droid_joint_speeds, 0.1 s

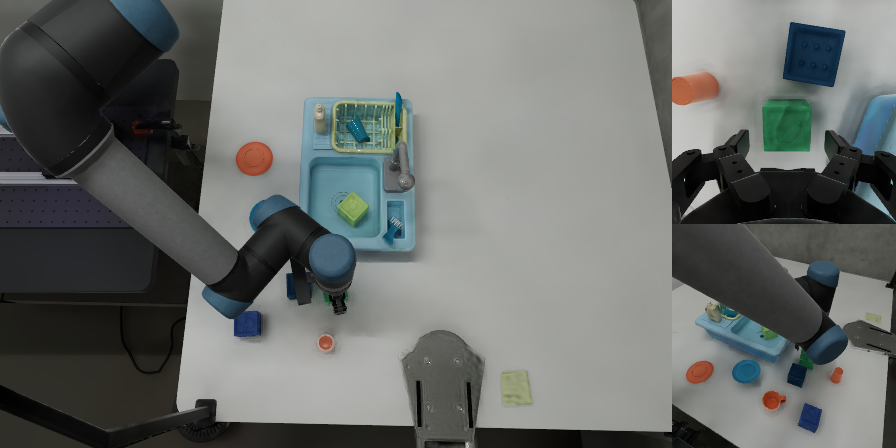R joints -219 -48 97 -139 -90 129, 586 -296 87, 0 -1 -100, -22 98 -1, 72. Camera 594 -456 1095, -1 29 -96, 100 2 0

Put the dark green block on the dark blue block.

[0.00, 0.09, 0.01, -0.10, 0.00, 0.01, 0.15]
